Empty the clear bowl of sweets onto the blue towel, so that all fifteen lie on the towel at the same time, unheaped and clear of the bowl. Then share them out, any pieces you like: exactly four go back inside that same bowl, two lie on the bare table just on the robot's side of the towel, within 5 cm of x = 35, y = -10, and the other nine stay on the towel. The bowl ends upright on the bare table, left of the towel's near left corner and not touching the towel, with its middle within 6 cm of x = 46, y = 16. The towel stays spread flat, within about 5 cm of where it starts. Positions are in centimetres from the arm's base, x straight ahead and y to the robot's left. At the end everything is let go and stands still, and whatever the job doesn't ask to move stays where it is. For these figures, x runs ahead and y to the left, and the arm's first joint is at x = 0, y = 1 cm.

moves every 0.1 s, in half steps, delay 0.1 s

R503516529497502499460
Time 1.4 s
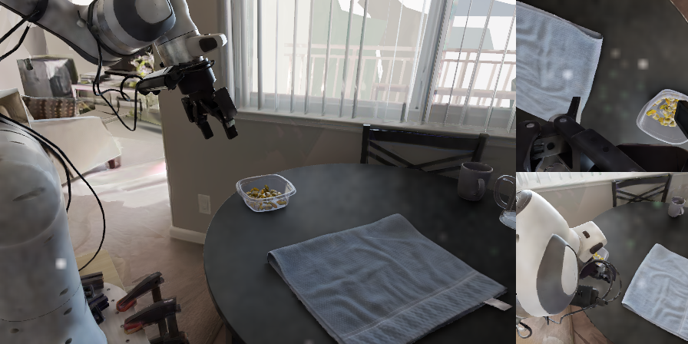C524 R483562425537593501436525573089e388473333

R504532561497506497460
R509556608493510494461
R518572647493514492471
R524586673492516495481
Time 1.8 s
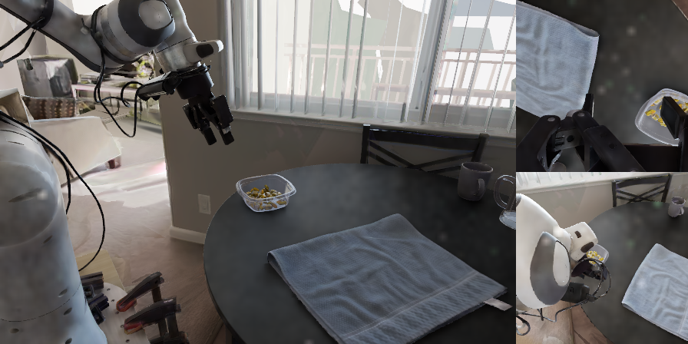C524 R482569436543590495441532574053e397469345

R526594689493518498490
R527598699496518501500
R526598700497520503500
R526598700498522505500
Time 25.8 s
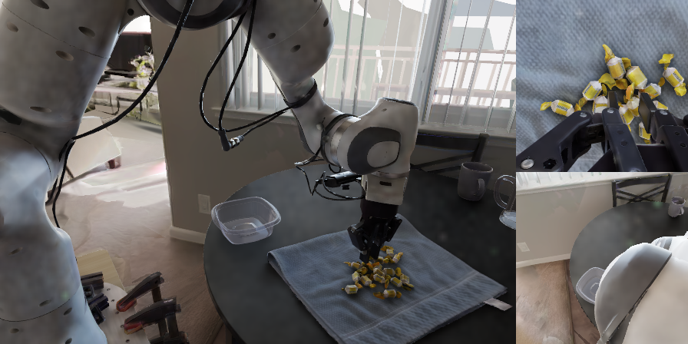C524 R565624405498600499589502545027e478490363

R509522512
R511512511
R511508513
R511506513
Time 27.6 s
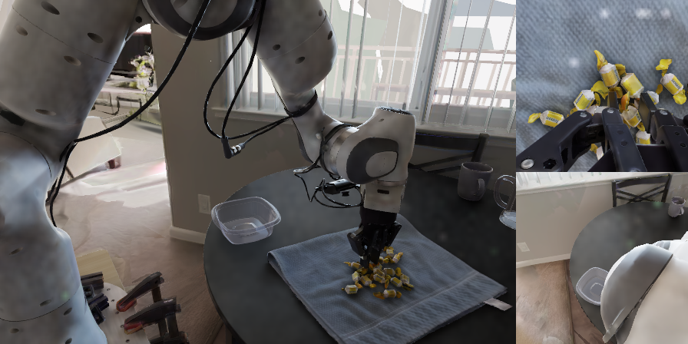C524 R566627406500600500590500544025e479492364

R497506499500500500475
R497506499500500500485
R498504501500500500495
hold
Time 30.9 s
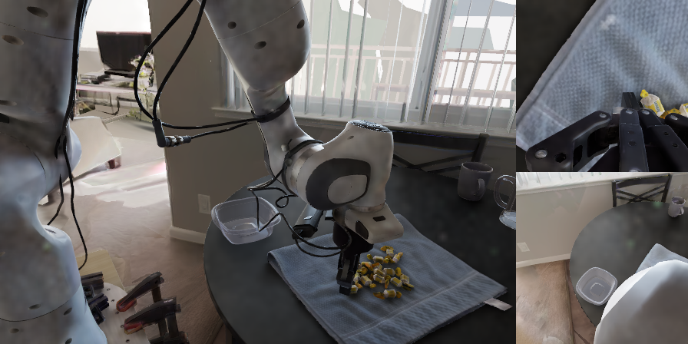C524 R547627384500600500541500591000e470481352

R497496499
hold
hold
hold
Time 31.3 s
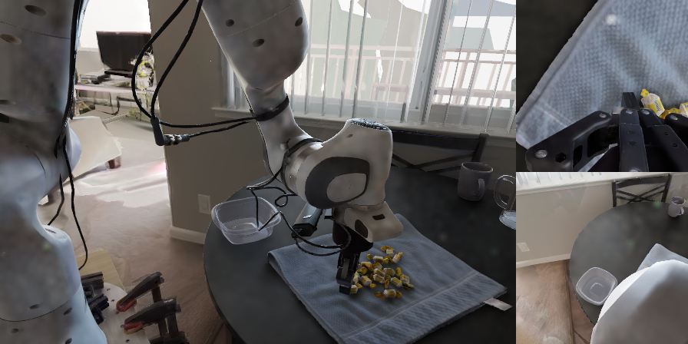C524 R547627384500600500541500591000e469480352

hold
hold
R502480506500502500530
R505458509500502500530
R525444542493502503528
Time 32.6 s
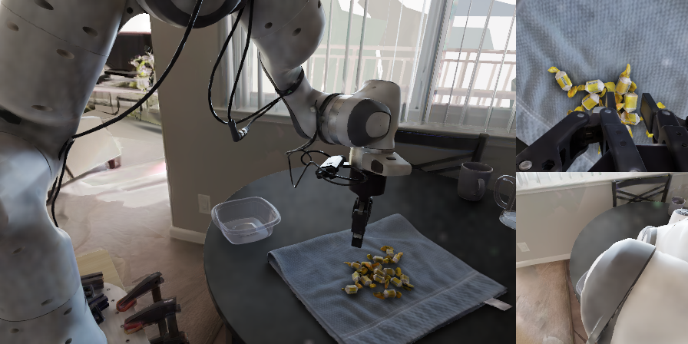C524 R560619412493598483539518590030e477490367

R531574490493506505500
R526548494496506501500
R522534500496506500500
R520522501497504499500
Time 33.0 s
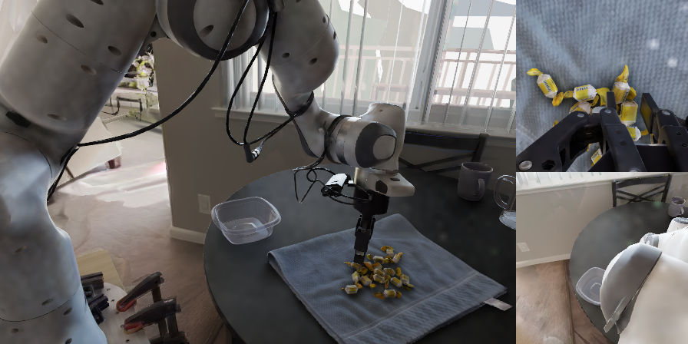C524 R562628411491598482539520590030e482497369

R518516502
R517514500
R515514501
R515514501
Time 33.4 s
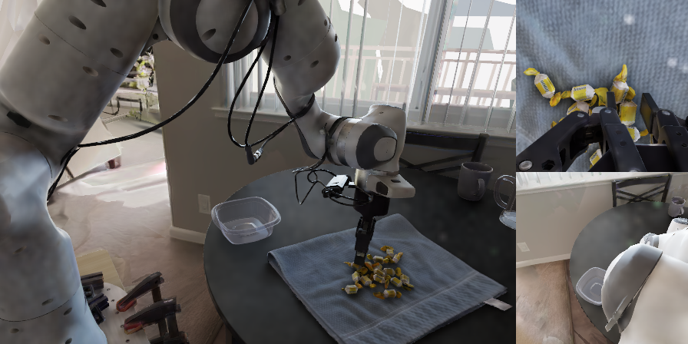C524 R562628411491598482539520590030e483498369

R513514501
R509512501
R504506500
hold
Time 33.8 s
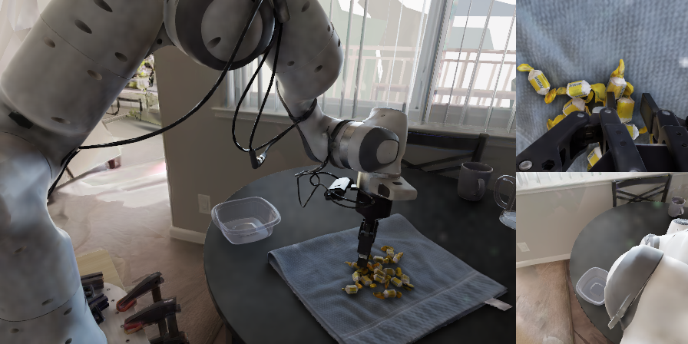C524 R564630411492598481541521589030e484499369

hold
hold
hold
hold
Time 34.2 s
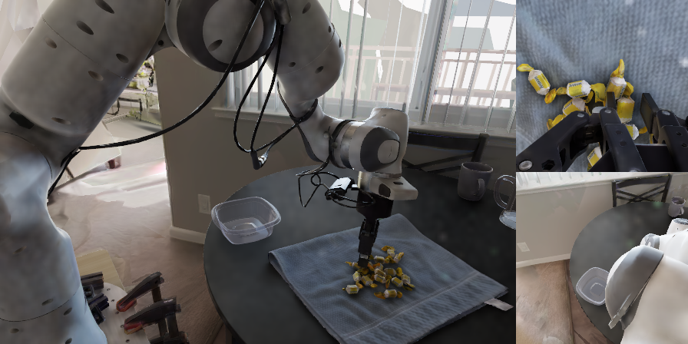C524 R564630411491598481541521589030e484500369

hold
hold
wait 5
R498502501500500500470
R498504501500500500470
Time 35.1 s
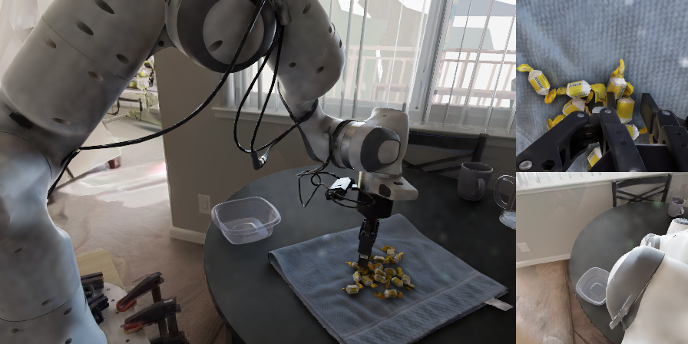C524 R564630410491598481541521589023e485500369

R498506501500500500472
R500510504502500499481
R499512503500500500486
R499510503500500500486
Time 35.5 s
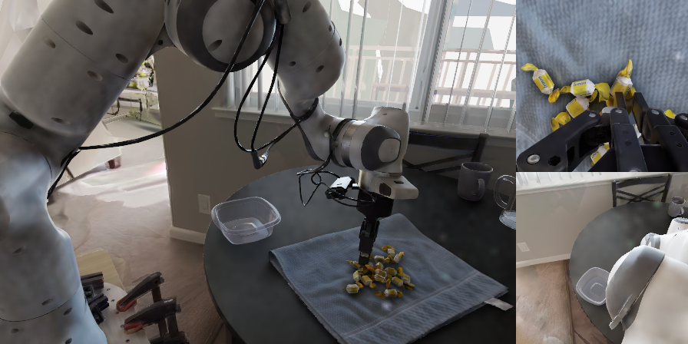C524 R564629410491598481541521589014e484500369

R499510503500500500486
R499510503
R499510503
R499510503
R499510503
R499510503
R499510503
R499510503
R499510503
R499510503
R499510503
R495506508
R491500516
R487482522
R485462527
R484428521
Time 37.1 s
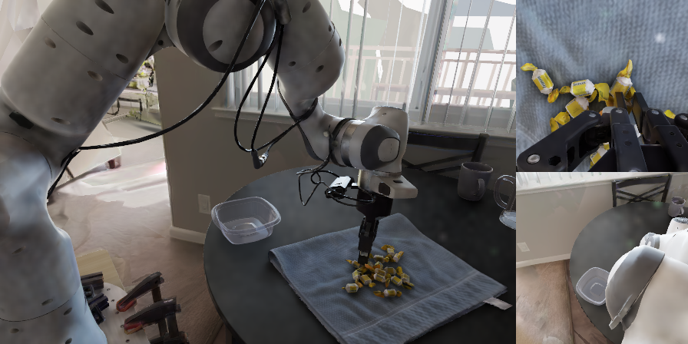C524 R563629413491598481540521589014e484499369

R487394511
R501390470505490496490
R510396432511478496490
R512426392518466495490
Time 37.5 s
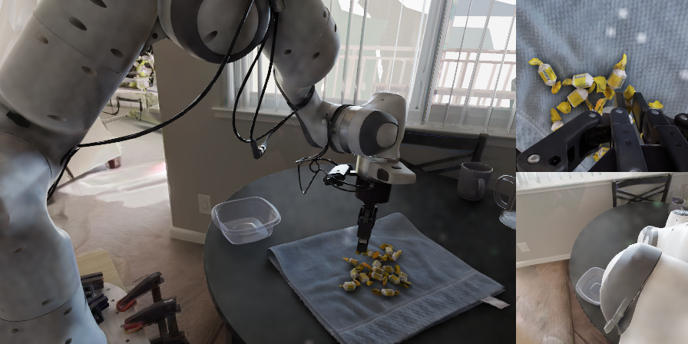C524 R564619413493598482537520591014e482495366

R512454371522458496490
R510472363524456495490
R508480366526454494490
R506488386523456493490
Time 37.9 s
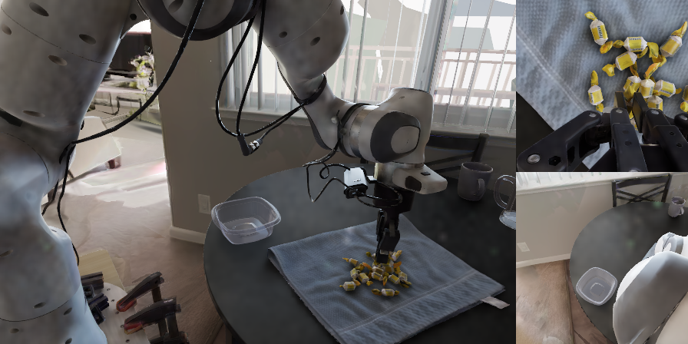C524 R569618393496600491519510598014e479490356

R504496404521460494490
R497510441515472494490
R492520473509482495490
R492530497505490496490
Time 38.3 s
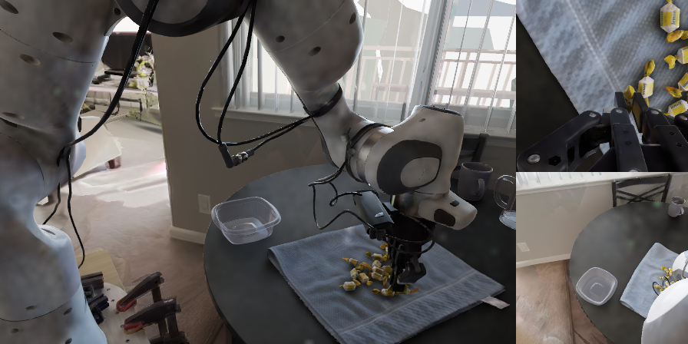C524 R570622380498600498505502600014e480489348

R494538507503492497490
R500534504502494495490
R506526498500494494490
R508510493500494494490
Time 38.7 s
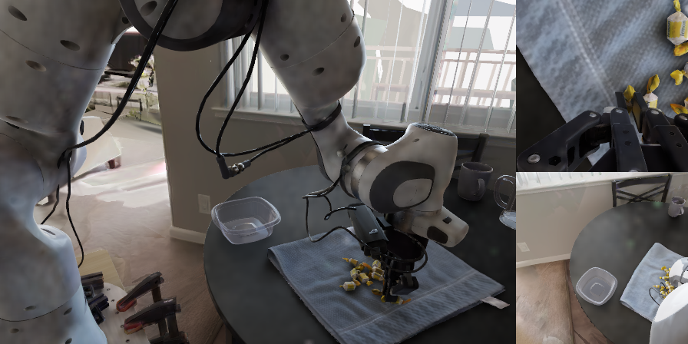C524 R569629382497600501503499600014e482492347

R509496490498496494490
R509494490498496494490e493492516
R509494490498496494490
R509494490498496494490
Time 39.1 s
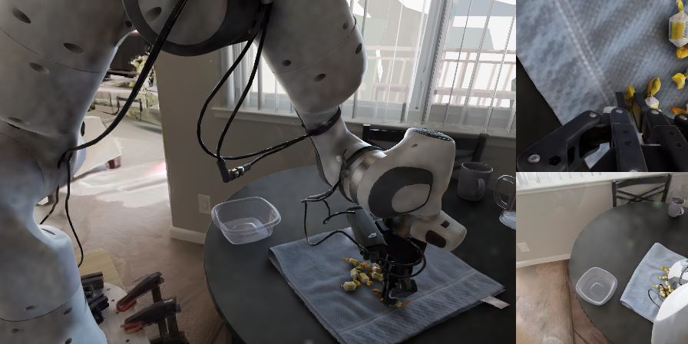C524 R569630382498600500503500600014e483492347

R508494488498496494490
R508494488500496496490
R508494488
R508494488
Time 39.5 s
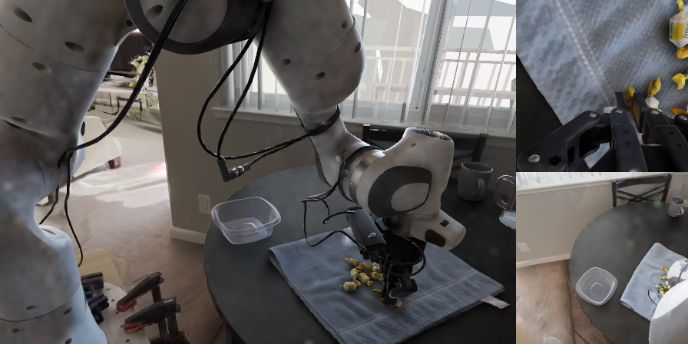C524 R569630382498600500502500600014e483492348

R508494488
R508494488
R506494489
R506494489
R508492488500498496516
R506490489500498496516
R506488489500498496516
R507486491500498496509
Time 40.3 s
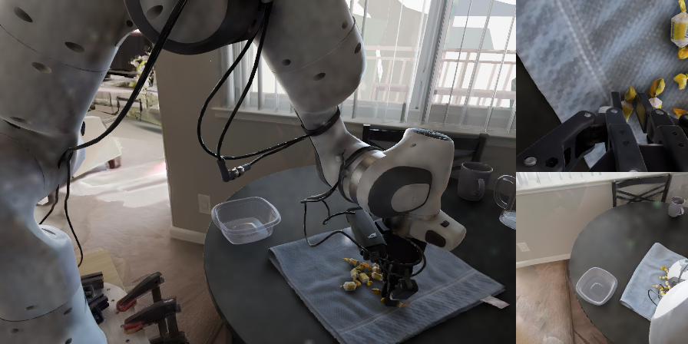C524 R569630381498600500503500600029e483492348

R508464493500496496500
R509444495500496496500
R507410506500506496500
R505378518500514496500
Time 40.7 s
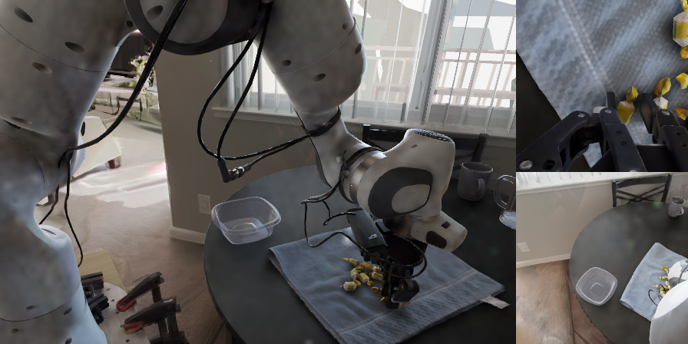C524 R570627382499600501504499600030e481491349

R496384546499538496500
R489400571497558497500
R482430593497572499500
R482452599498578501500
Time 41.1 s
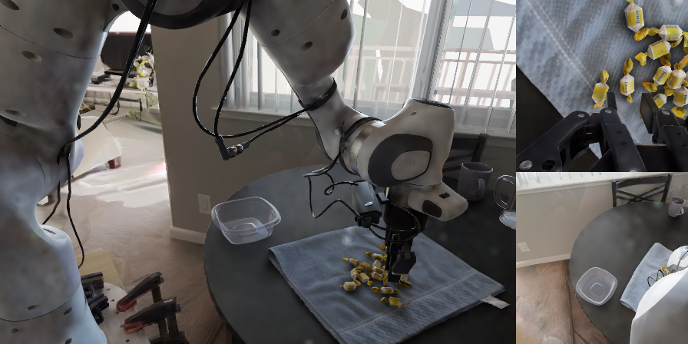C524 R570617392500600501526499596030e477487352

R488464580498570501500
R494468558497558499500
R502470527497538499500
R505472507497522499500
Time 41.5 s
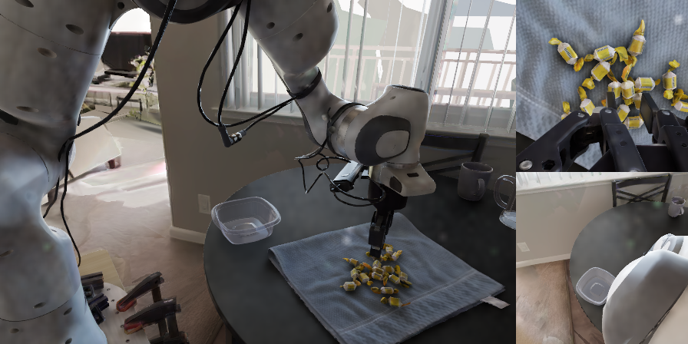C524 R567615404500600500554500584030e476487358

R506474493498512501500
R507474491500508500500
R505476492
R505476496
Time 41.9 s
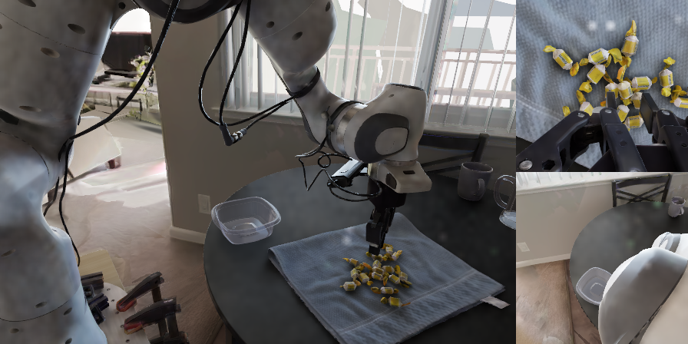C524 R568615404500600500558500582030e476487360

R503478497
R499480498
R495484498
R495490498
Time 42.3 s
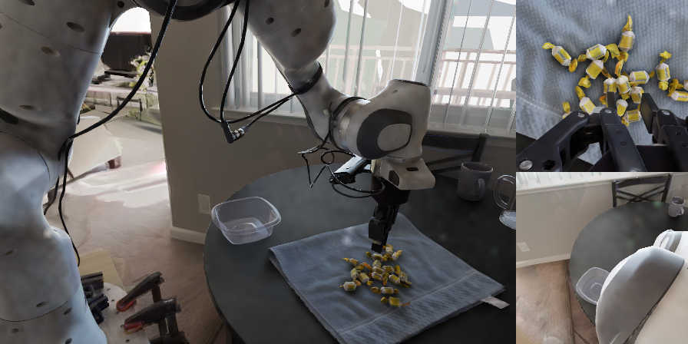C524 R569612404500600500559500581030e475486360

R494498496
R494502496
R494506496
R495504498
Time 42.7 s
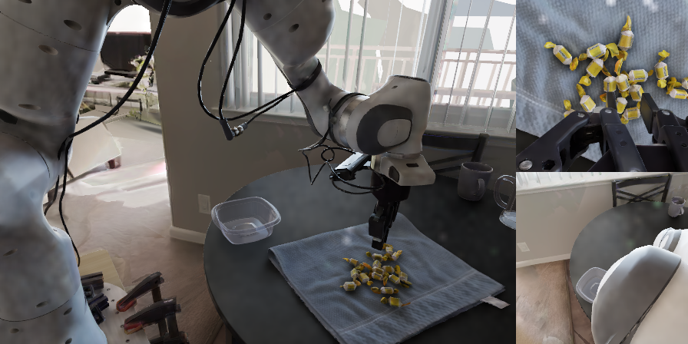C524 R568612404500600500559500581030e475486360

hold
hold
hold
hold
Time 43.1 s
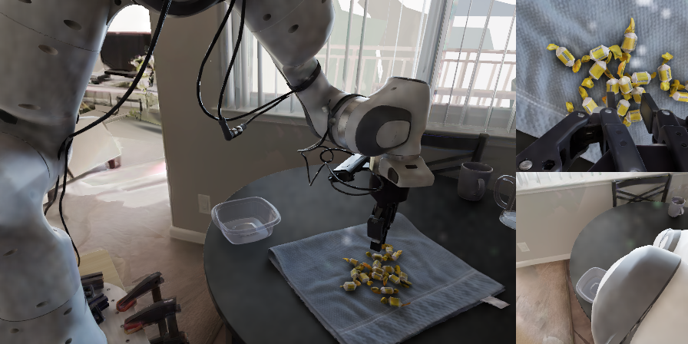C524 R568612404499600500559501581030e474486360

hold
hold
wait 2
R498516505500506500492
R493530509500514500492
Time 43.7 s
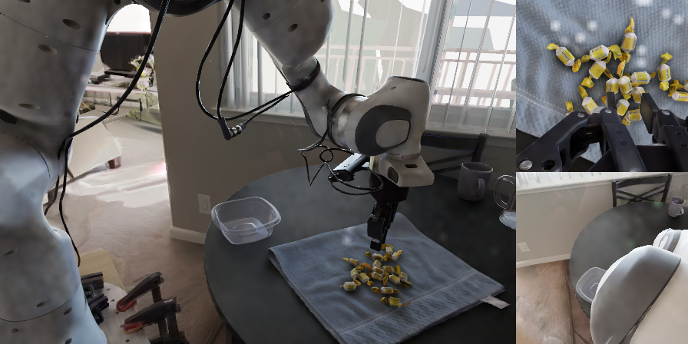C524 R567612404500600500559500581029e474486360

R485554517500526500493
R481574524500534500500
R488576524500528500500
R495570519498522501500
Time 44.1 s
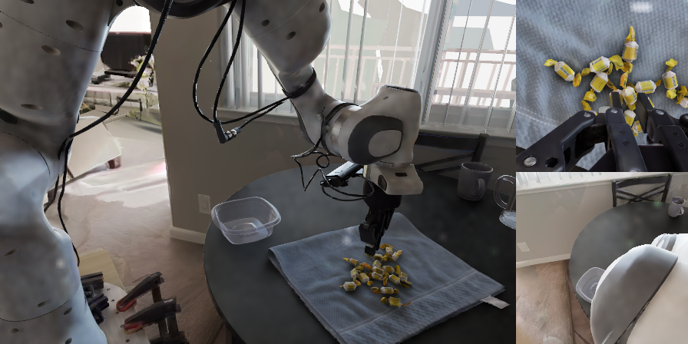C524 R564619405500600500567500574021e475487361

R503560514498514501500
R507552508497510499500
R511544506499506498500
R511538506
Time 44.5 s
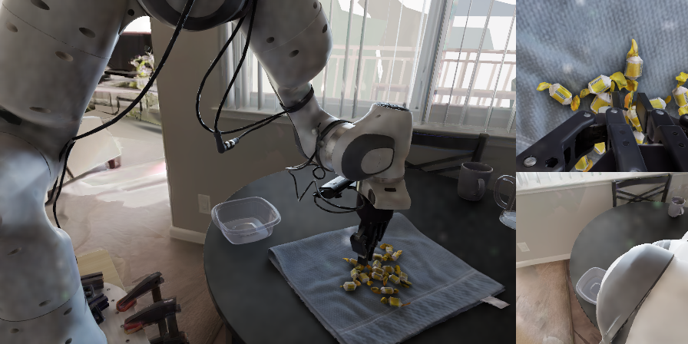C524 R563626406499600501570500571021e478490363

R511528506
R511520506
R511516506
R511514506
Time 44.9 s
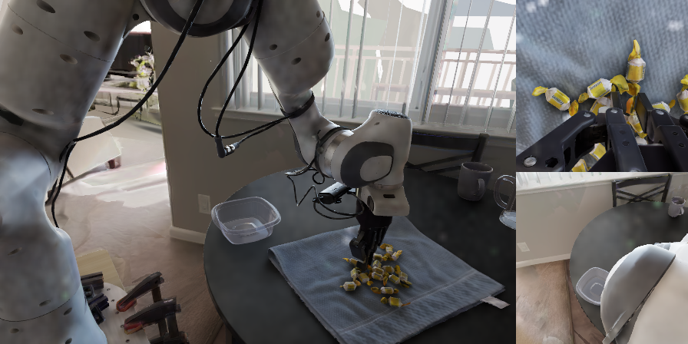C524 R563628406499600501570500571021e479491363

R511514506
R511512506
R511510506
R510506505
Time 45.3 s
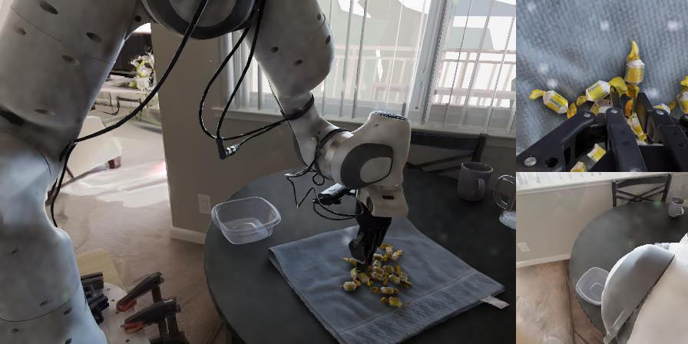C524 R564629407500600500571500570021e480492364

R507502502
hold
hold
R497498497
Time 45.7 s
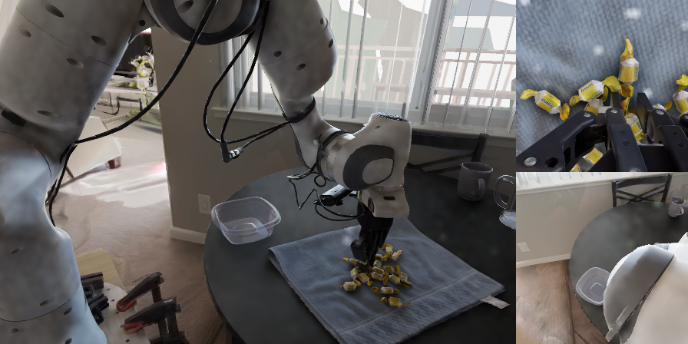C524 R565629407500600500571500570021e480493364

R495498498
R495498498
R495498498
R495498498
R495498498
R495498498
R495498498498500501478
R495498498498500501478
R495498498498500501480
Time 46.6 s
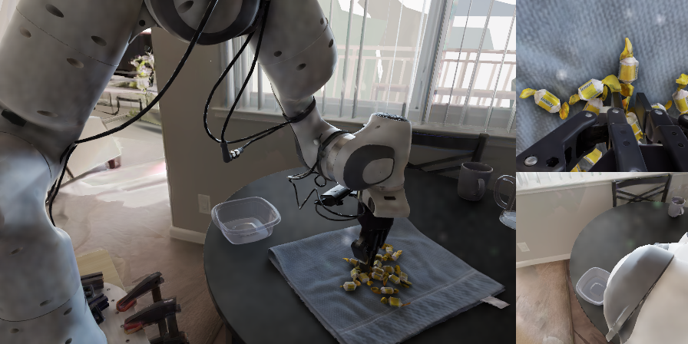C524 R565630407500600500571500570006e480493364

R495498498498500501490
R496498500
R497498499
R496484500
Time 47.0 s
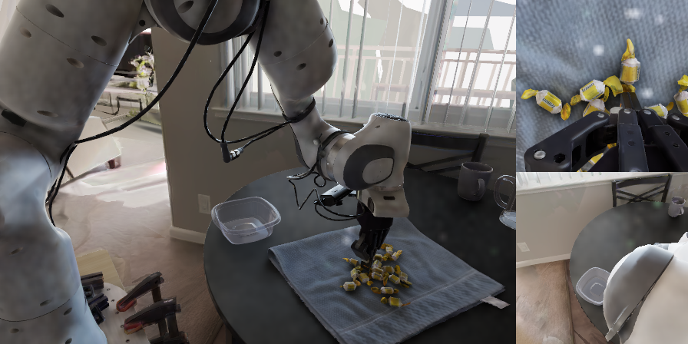C524 R565630407500600499571500570003e480492364

R496468500
R493434503
R489406504
R468406482503488501497
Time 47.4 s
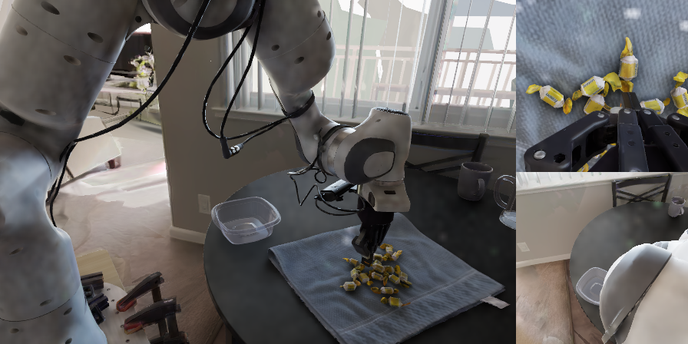C524 R565624407500600498571501570003e477489364

R446420461503476501497
R424454431505460502497
R413482407505448502497
R413506401507444502497
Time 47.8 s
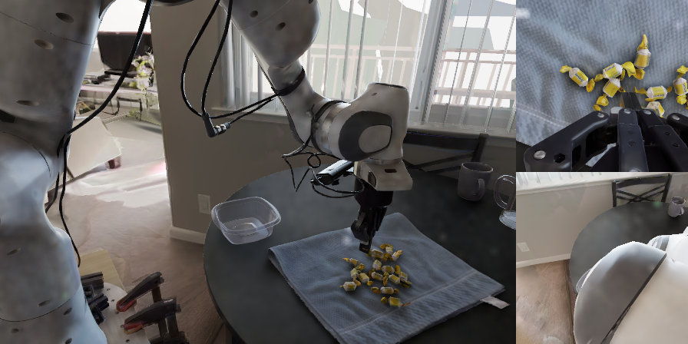C524 R558615399500600496560503580003e470482360

R416518404506442500497
R437532436508458499497
R459542466507472497497
R480550493507484497497
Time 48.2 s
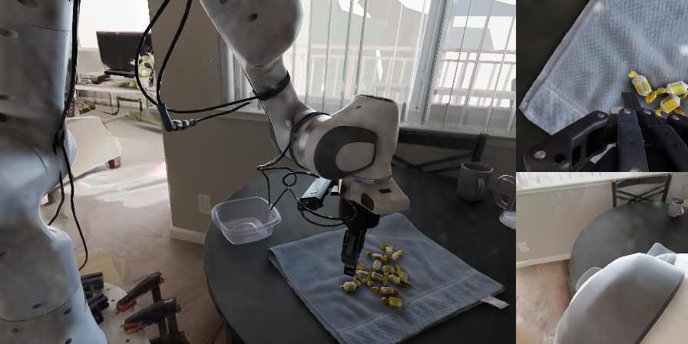C524 R546620386498600497541504591003e465478355

R496558506507488495497
R507556508507492495497
R514554508505494496497
R516538507505496496497
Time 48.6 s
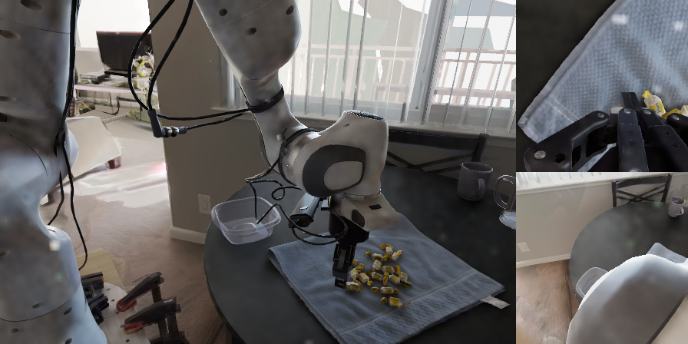C524 R544626386498600498539503592003e467479354

R517524506505496496497
R518512508505496496497
R521508509505496496497
R521506509505496496497
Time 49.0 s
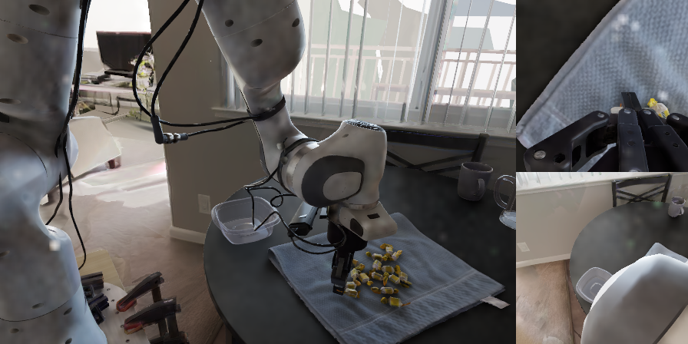C524 R544628385498600498538503592003e469480354

R521506509505496496497
R517508506
R512508504
R507506502
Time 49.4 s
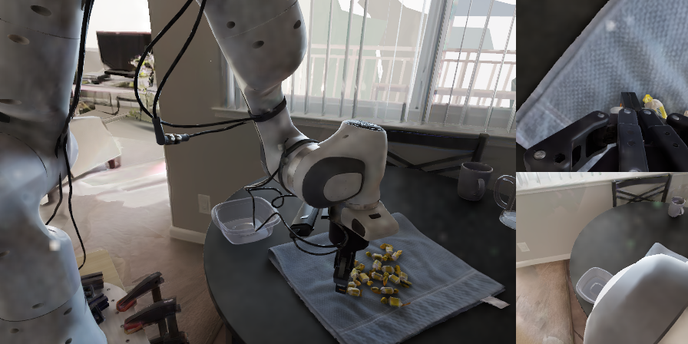C524 R546628386500600499537501593003e470481354

R504502500
hold
hold
R497498503
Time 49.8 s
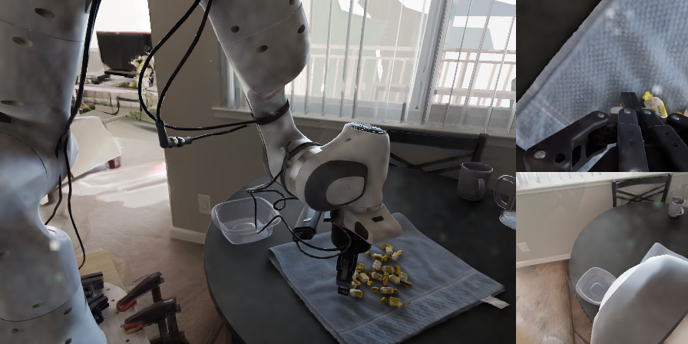C524 R547629386500600500536500593003e471482354

R497498503
R497498503
R496498501
hold
hold
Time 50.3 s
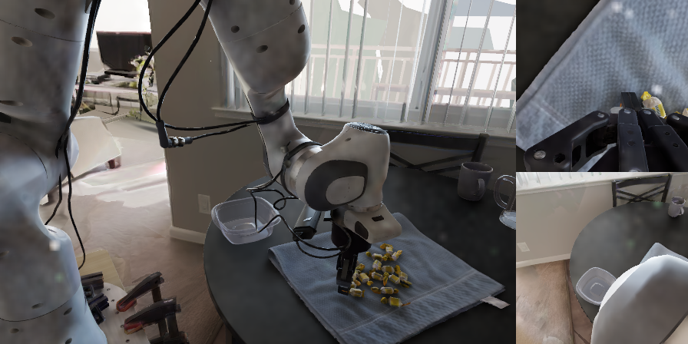C524 R547629387500600500537500593003e471482354

hold
R497498499498500501540
R497498499498500501540
R497496499498500501540
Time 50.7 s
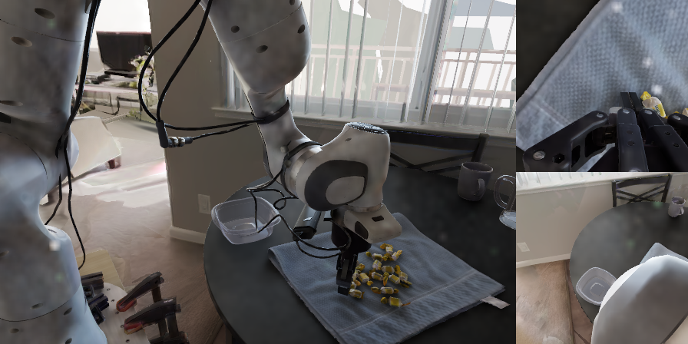C524 R547629387500600500537500593018e471482354

R497496499498500501540
R497472499498500501539
R497448499498500501530
R516410498498492501521
